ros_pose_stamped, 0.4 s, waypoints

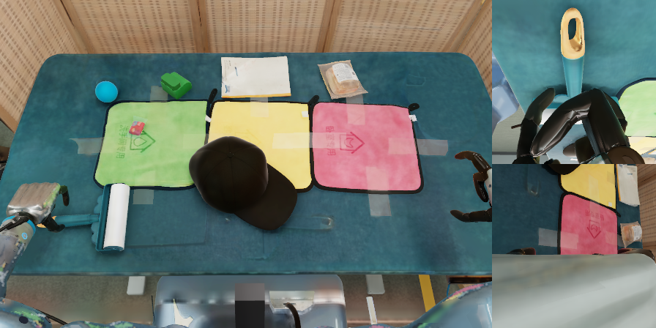R 301 -394 233, 48 51 -71, 83 -1 55, 96, tips -18 78 133, -24 158 136, -35 86 99, -47 84 79, -64 80 72. L 308 434 57, 3 -43 -90, 100 6 0, 48, tips 30 91 117, 51 133 130, 46 83 83, 57 81 65, 70 83 52. Camera -5 4 844, 50 1 -87, 1 -100 0
right_pose: {position: {x: 0.3011, y: -0.3940, z: 0.2332}, orientation: {x: 0.602, y: 0.702, z: 0.380, w: 0.017}}
right_gripper: {position: 0.0959}
right_thumb: {thumb_x: -0.0176, thumb_y: 0.0780, thumb_z: 0.1331}
right_index: {index_x: -0.0242, index_y: 0.1577, index_z: 0.1361}
right_middle: {middle_x: -0.0348, middle_y: 0.0860, middle_z: 0.0985}
right_ring: {ring_x: -0.0465, ring_y: 0.0840, ring_z: 0.0793}
right_little: {little_x: -0.0638, little_y: 0.0798, little_z: 0.0725}
left_pose: {position: {x: 0.3085, y: 0.4340, z: 0.0575}, orientation: {x: 0.669, y: 0.710, z: -0.150, w: 0.161}}
left_gripper: {position: 0.0483}
left_thumb: {thumb_x: 0.0303, thumb_y: 0.0905, thumb_z: 0.1165}
left_index: {index_x: 0.0506, index_y: 0.1329, index_z: 0.1304}
left_middle: {middle_x: 0.0465, middle_y: 0.0829, middle_z: 0.0830}
left_ring: {ring_x: 0.0566, ring_y: 0.0810, ring_z: 0.0653}
left_little: {little_x: 0.0701, little_y: 0.0832, little_z: 0.0522}

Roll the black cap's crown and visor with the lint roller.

right_gripper: {position: 0.0953}
left_pose: {position: {x: 0.3098, y: 0.4388, z: 0.0516}, orientation: {x: 0.664, y: 0.715, z: -0.147, w: 0.162}}
left_gripper: {position: 0.0458}
left_thumb: {thumb_x: 0.0306, thumb_y: 0.0900, thumb_z: 0.1171}
left_index: {index_x: 0.0506, index_y: 0.1338, index_z: 0.1305}
